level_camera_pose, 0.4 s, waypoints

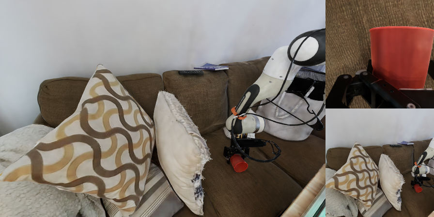R 475 754 572, 3 92 -39, -100 -1 -10, 82. Camera 791, 3 56 83, 100 -6 0
R619688393503592461400499490082

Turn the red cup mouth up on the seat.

R622684391501600497401500489083
